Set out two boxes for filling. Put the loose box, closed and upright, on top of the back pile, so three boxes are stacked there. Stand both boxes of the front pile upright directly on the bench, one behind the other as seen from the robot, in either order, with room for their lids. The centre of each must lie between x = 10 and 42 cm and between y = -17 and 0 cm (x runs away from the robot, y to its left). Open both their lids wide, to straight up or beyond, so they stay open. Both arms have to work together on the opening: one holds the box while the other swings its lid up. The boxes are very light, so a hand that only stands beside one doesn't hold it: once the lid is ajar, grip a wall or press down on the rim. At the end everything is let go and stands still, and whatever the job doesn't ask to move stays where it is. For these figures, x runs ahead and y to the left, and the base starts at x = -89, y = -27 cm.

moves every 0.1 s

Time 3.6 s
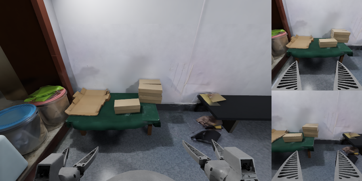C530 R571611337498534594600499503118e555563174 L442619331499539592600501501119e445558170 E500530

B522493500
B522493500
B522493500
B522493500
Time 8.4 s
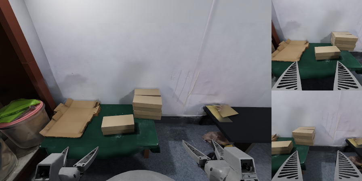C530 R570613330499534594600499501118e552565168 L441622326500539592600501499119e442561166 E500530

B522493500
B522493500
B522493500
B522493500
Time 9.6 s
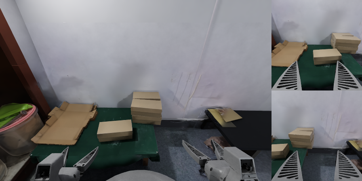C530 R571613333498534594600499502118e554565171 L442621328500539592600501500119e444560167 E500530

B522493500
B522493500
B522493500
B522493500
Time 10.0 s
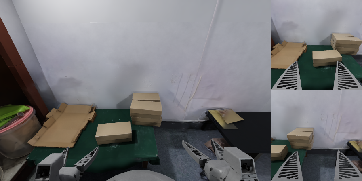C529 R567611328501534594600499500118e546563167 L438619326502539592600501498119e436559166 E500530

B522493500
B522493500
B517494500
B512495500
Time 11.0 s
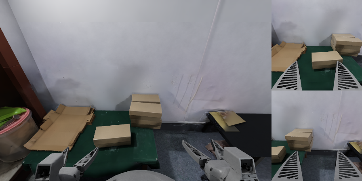C530 R569613330499534594600498502118e552566167 L440621325500539592600501499119e441561164 E500530

R490505506499496495500 L497504505500503505500
R479512513498492489487 L495510511499507511487
R469516520498488484487 L493515517498510516487
R463518524498485483482 L493516522499513518483
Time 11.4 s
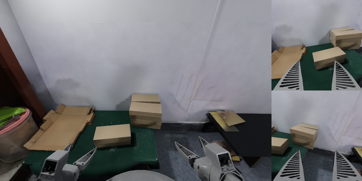C530 R559619335493538592597481515101e561575172 L437626330503541591598519488102e432568169 E500530

R462519526498484482488 L492517523499514518489
R461518527499484481483 L492517523499513519483
R462517527500483480489 L492517523500513519489
R463517527500483480483 L491517523500514519484
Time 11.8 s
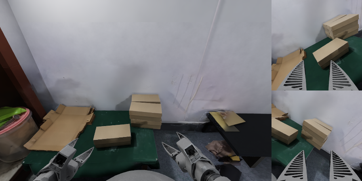C530 R543628344482544588582458538078e577591187 L432633338508544589585543471078e417574180 E500530

R463518528501483480488 L491516523500514519489
R465517530502483481483 L492515524501515519483
R467516530502483481489 L492515523501515519489
R467515530503483481483 L492516523501515520484
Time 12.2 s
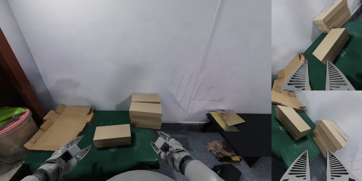C530 R526637353473550582557439556054e589601211 L428640348514547587563564456054e403575192 E500530

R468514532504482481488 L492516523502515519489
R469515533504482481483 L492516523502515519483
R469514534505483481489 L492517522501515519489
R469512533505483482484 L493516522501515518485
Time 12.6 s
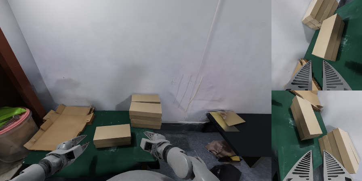C530 R511647362466556576523427564030e595605235 L424646357518550585533578447030e393573205 E500530

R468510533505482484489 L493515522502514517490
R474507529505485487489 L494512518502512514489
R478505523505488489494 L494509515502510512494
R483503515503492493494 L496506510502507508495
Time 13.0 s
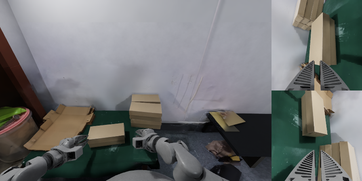C530 R501652371461559571497422562016e594605251 L421651364521552583510583446016e387571215 E500530

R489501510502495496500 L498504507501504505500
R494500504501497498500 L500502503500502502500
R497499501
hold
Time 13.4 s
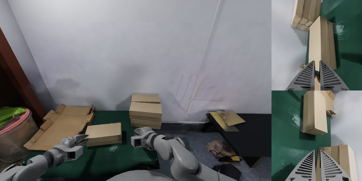C530 R499652373461559571493421561014e593605254 L421652365522552583506584446015e386570218 E500530

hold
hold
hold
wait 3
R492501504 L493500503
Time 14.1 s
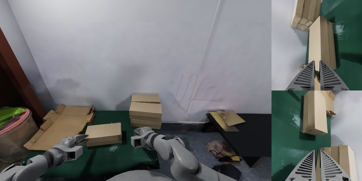C530 R498652373460559570492421561014e591605255 L420652365522552582506584446015e386570218 E500530

R485501507 L486501506
R470500516500499500500 L471502512500499500500
R459500523500498500500 L459501518
R462510524 L466513519501499501500
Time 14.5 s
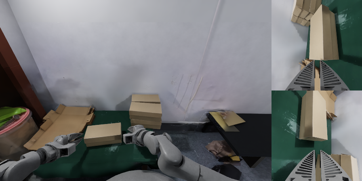C530 R486654379460560569491422562014e582607261 L409654370521553582506583445015e385570223 E500530

R470523521 L478525518
R480536514 L491534516
R487541509 L498536517
R490536505 L503528515
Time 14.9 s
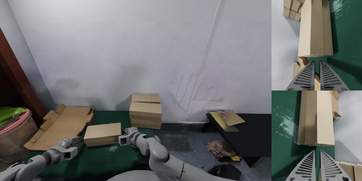C530 R480668386460559570490421561014e572608264 L406670375521553582506583445015e387576232 E500530

R491528503 L503519514
R490519501 L505513509
R490512500 L507510506
R490506498 L509506503
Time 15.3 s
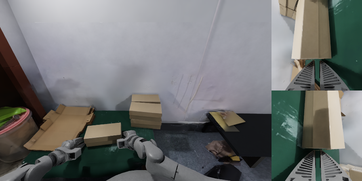C530 R476675386459559570490421561014e567609264 L408675378521552583506584446015e389580236 E500530

R490503498 L508502502
R492501498 L507501502
R494500499 L508500501
R496495500 L507496500
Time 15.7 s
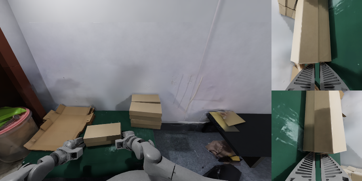C530 R474676386460559570491422561014e565609264 L409675378520552583506584446015e390581236 E500530

R496490499 L508491499
R497475498 L508477500
R499463499 L510466500
R502452501501501501500 L513456501500502499500
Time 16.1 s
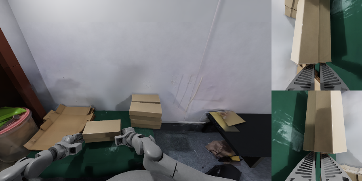C530 R475665386460560570490422562014e567608266 L409664380519552583506584446015e387577233 E500530

R503446501501502501500 L515451501500503499500
R503443500500502501500 L516449501500504499500
R503442501500502501500 L516450500499504499500
R503443502 L516451500499504499500
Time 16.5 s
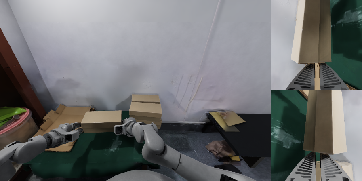C530 R477644386462560571492422562014e569606270 L411642382522552583505584446015e384569230 E500530

R503444502501502501500 L516452501500503500500
R502452501 L515460500500503500500
R500460500 L512467500
R499473499 L511479499
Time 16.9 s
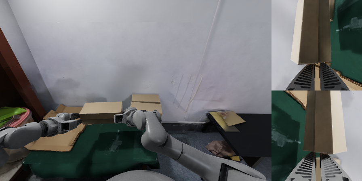C530 R479627387464559572494422562014e570604276 L413626383523552582503584446015e382565228 E500530

R499482499500500501500 L511487499
R498491499 L510494498
R497496499 L508498498
R497498498 L508500497
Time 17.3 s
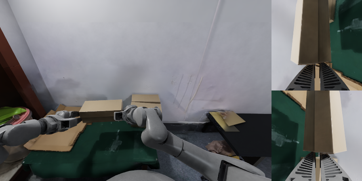C530 R480624387464559572494421562014e570603278 L413623383523552582503584446015e382564229 E500530

R497498498 L508500497
R497498498 L508500498
R497498498 L508500498
R497499498 L508500498
R497499498 L508500498
R497498498 L508500498
R497498498 L508500498
R497499498 L508500498
R497499498 L508500498
R497499498 L508500498
R503498503 L514500503500502499500
R508498507 L520500508500503499500
R519500516500500501500 L531497521500503499500
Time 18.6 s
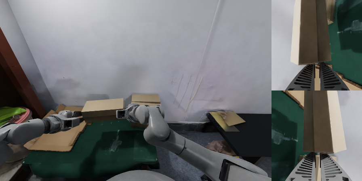C530 R484623391465559573495421561014e572602279 L418625386524553581502583445015e382564233 E500530

R529501524 L540496531
R534504527499500500500 L545489539502503499500
R536505528499501500500 L547484543503503499500
R535504529 L546482545503503499500
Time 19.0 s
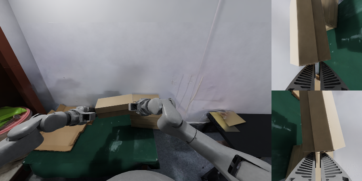C530 R500622405467558574497421561014e578600281 L434628399527554580501582443015e384568250 E500530

R535503529 L546481546503502499500
R536503529499500500500 L546481546503502499500
R537501531 L548483545503502499500
R536499532500500501500 L548485545503502499500
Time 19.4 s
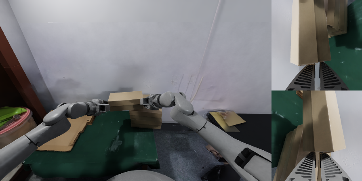C530 R517623418468559574498422562014e584596284 L451626416528554580499583444015e392575269 E500530

R537498533500501501500 L549486544502503498500
R537499533 L549488543502503498500
R538498535501501500500 L549489542502503499500
R539497535 L550490540501503499500
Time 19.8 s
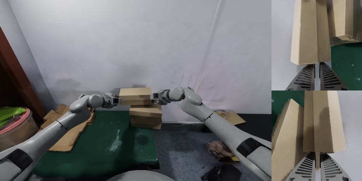C530 R534624432470559575499421562014e586591290 L468625432530553579499583445015e405577287 E500530

R539496535500501501500 L550490540
R538496536 L549493540
R536497536 L547494539502502499500
R524504530 L535502532
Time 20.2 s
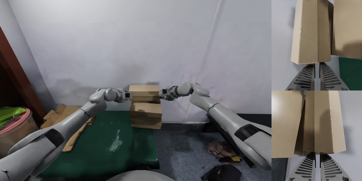C530 R550626446471560575499422562014e586584297 L484626448532552579499584445015e420574302 E500530

R514511524 L524509525
R503511512 L513511513
R498507504 L508508504
R497504501 L503505500
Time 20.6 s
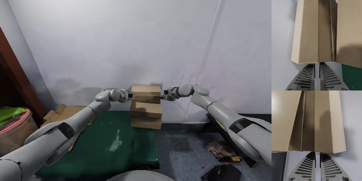C530 R554630450471559575500422562014e583581301 L487630453532552579499584446015e427571306 E500530

R500501500 L501501499
R505499500 L495500499
R510498500 L490500499
R509497501 L493501499
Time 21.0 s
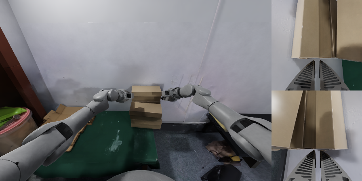C530 R556631450470560574499422562014e584580301 L484630453532552579498584446015e425571306 E500530

R504496501 L500501498
R500496501 L502501498
R499497501 L502501498
R499497501 L503501498
R499497501 L503501498
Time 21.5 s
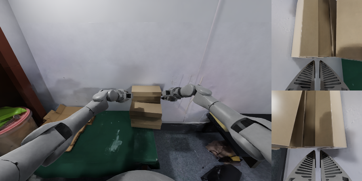C530 R556630450470559575499422562014e584580301 L484630453532552579498584446015e425571306 E500530

R500498501 L502501499
hold
hold
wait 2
R502497491500501500500 L498497491
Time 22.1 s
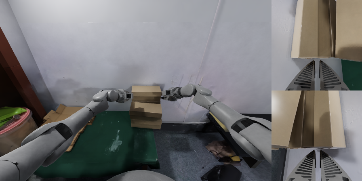C530 R556629450470559575500421561014e585581300 L485630452533552579498584446015e424572305 E500530

R504495482 L496495483
R506498463499502500500 L489494469499501500500
R508499450 L486494458
R503507441498504499500 L487500456500504501500
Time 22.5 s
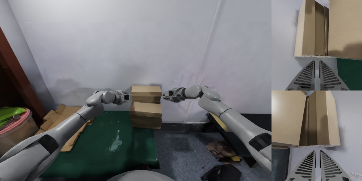C530 R558624437471557577503420561014e594588288 L483625439535551578497584446015e414577296 E500530

R500514438498506499500 L489507458499506501500
R497516443499506499500 L491509464499506501500
R498516449498506499500 L493507470500506501500
R499512464498504499500 L495506479500504501500
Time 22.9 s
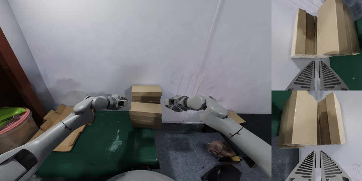C530 R556626417478558578508421561014e600595271 L480628426541552575493584446015e405579286 E500530

R500509477 L496504487
R502505489 L498501494
R502504496 L498500498
R503502499 L498499500
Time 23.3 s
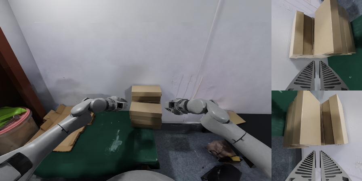C530 R556628413478559578508421561014e601596268 L480629424542552574492584446015e404579284 E500530

R503502499
R502502499 L499499501
R502501499 L499499501
L498499501
hold
